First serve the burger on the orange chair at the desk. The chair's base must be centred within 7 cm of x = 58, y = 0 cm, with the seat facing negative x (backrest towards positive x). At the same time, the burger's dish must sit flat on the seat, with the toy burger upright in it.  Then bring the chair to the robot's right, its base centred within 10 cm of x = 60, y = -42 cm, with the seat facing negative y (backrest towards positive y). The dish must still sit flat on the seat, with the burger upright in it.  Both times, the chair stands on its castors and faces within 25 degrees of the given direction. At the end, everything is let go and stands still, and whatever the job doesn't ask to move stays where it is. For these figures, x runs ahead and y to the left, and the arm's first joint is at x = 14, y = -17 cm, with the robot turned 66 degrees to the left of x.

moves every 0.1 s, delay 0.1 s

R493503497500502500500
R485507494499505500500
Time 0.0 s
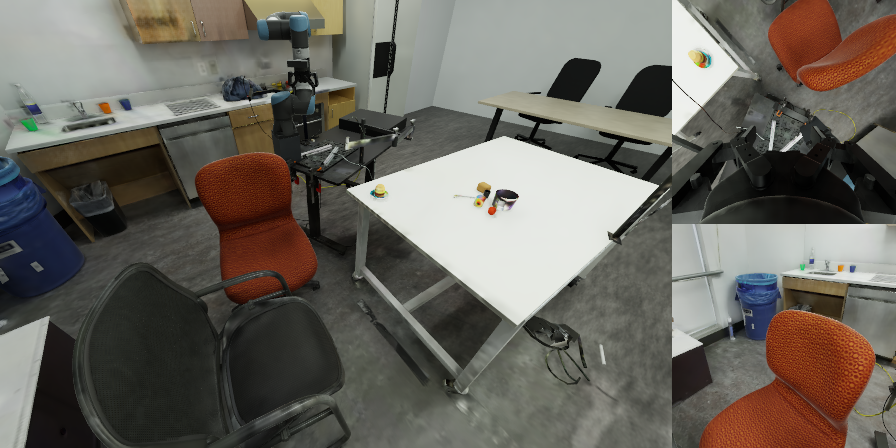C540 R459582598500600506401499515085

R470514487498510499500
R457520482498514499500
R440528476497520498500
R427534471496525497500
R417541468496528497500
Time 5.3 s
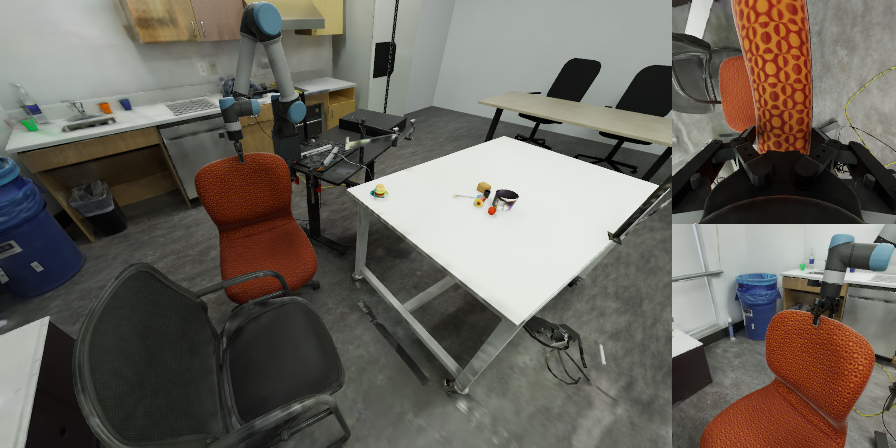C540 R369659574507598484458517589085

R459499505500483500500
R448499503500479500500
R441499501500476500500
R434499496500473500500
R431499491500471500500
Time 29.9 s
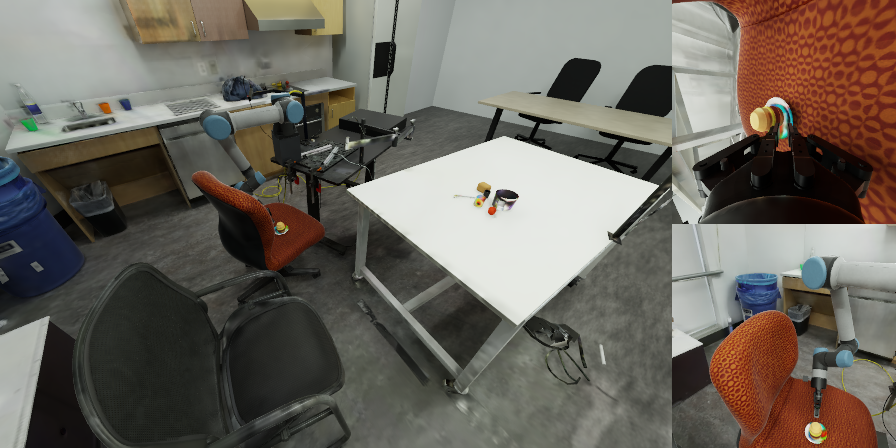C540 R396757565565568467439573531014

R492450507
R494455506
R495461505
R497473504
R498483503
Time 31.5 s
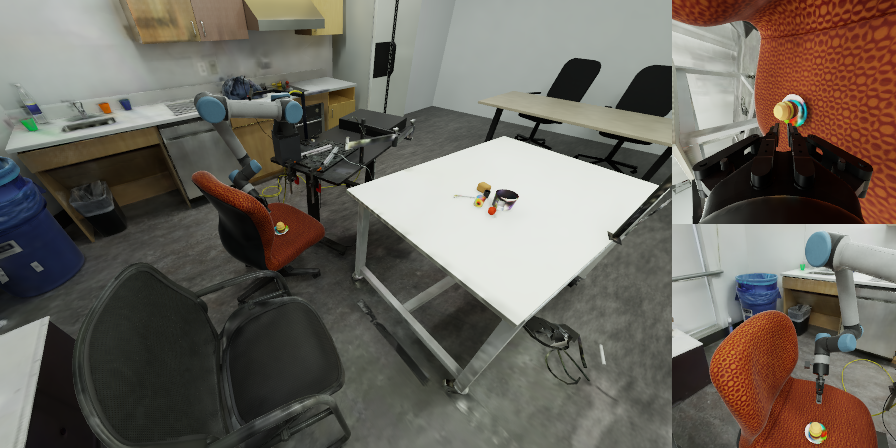C540 R394741567565568467439573531014

R499464498501497502540
R499448497502496504540
R499428496502494505540
R500412495503493506540
R500400494503492507535
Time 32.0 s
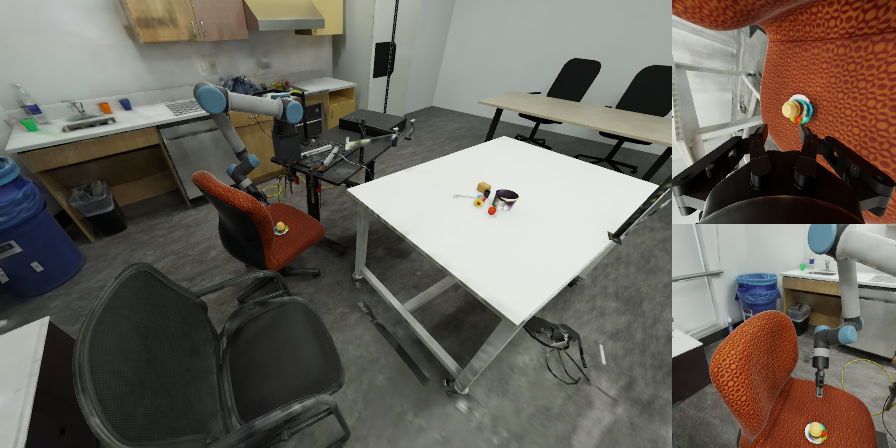C540 R393729566564571470436571530052

R500393494503492508531
R500389493503491508526
R499387493503490509515
R498387490503487510500
R496387488503486511500
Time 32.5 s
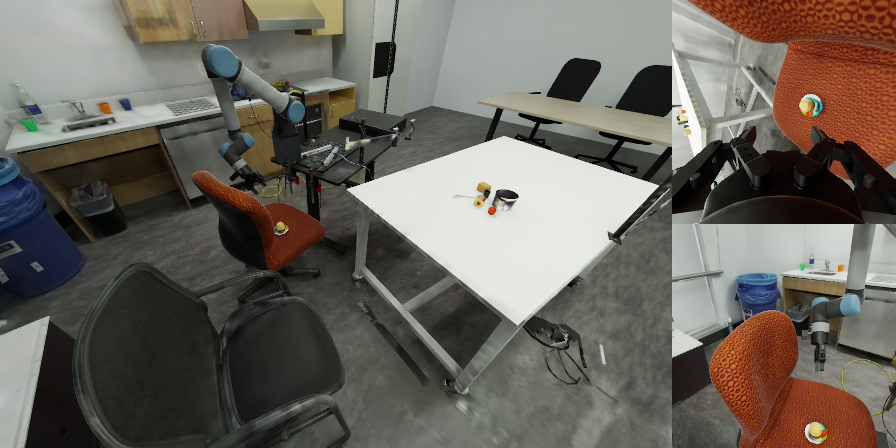C540 R392694564560577478427563525085

R494387483503482512500
R491388479502480513500
R487390472501475514500
R483391466501472516500
R478397458500467517500
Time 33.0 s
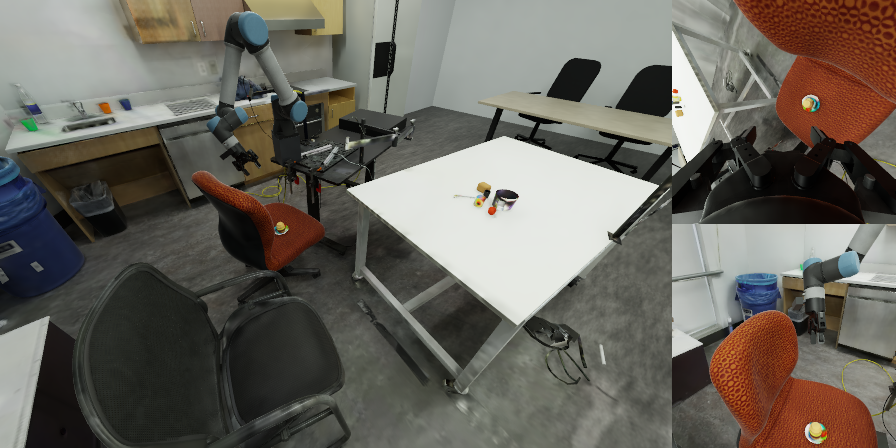C540 R388661557552585492415552510085

R473403452499463519500
R467417443498461519500
R463429436497459518500
R456451427496458517500
R451469420496457515500
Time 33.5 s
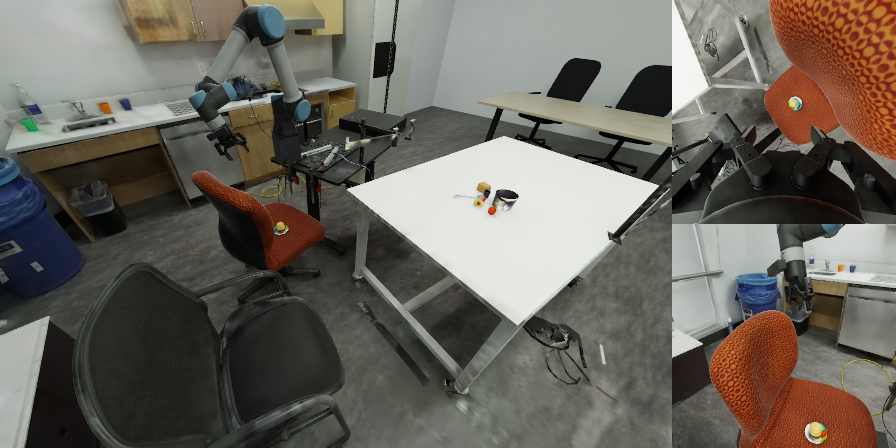C540 R378636541534594507410535474085

R447492415495458513500
R445510412495460512500
R448520417495464509500
R452526423496468508500
R461524437497474506500
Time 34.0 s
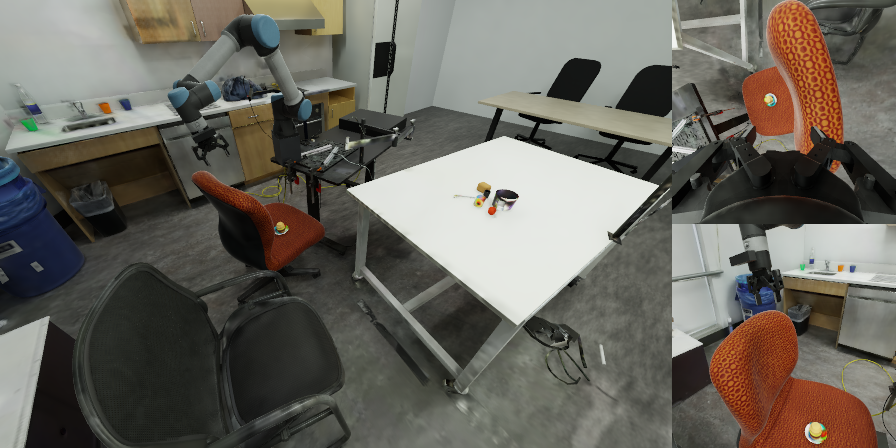C540 R362636516518598513425522438085

R469522449498479505500
R480516466498486503500
R488510478499491502500
R495506488500495501500
R498504493
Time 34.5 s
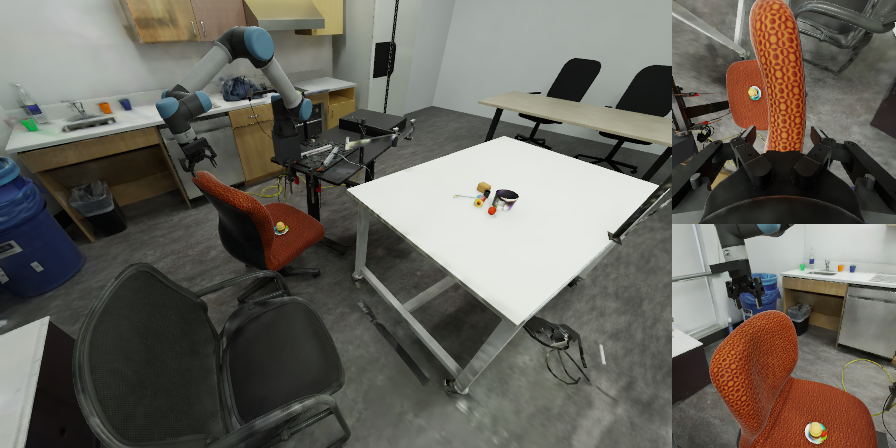C540 R354640505511598513436517425085

R500503496
R501502498
R502502499
R502501499
hold
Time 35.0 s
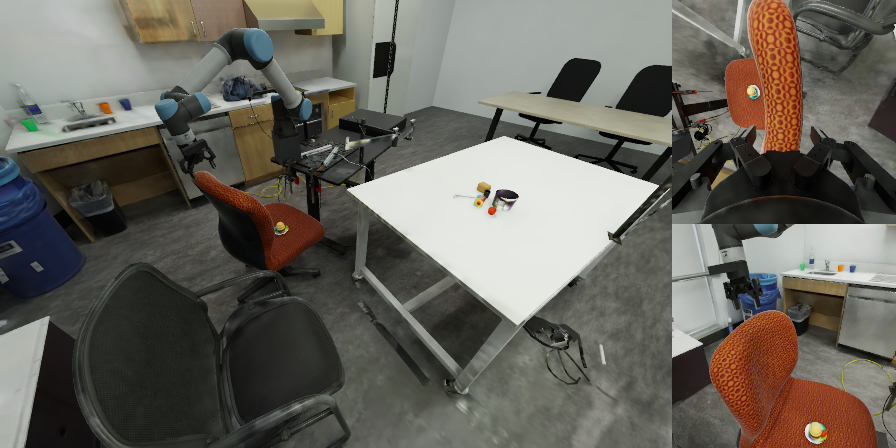C540 R354641504511598514437517425085

hold
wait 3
R500504501
R501509502
R503518502
R505526503
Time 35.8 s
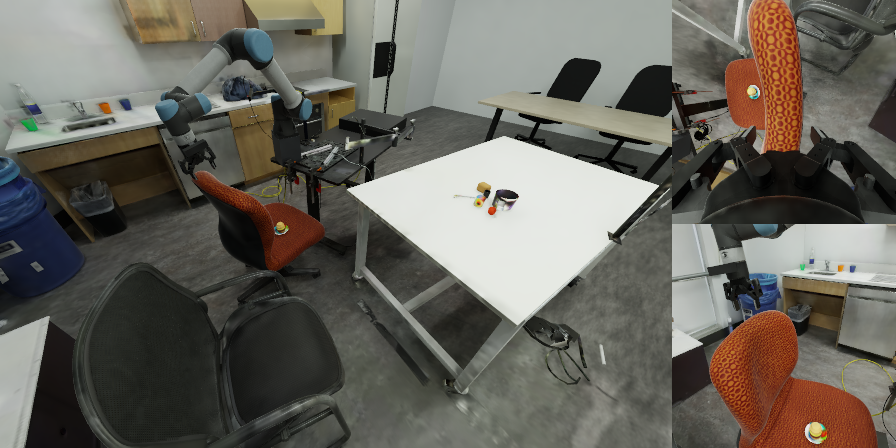C540 R354642504511598514437517425085

R506534504
R507539505
R506540506
R506538506
R505532505
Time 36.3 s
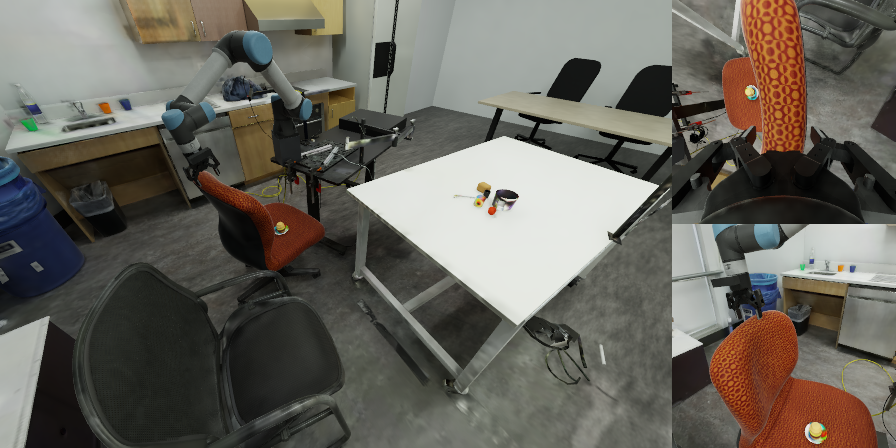C540 R356652505511598514437517425085

R504526504
R503518503
R502512502
R501507502
R501505501
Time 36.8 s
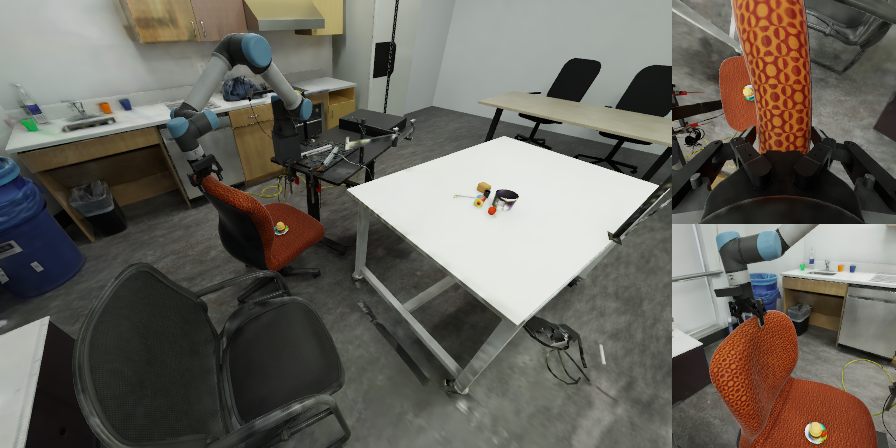C540 R356658505511599513436517425085

R501503501
R501502501
hold
hold
hold
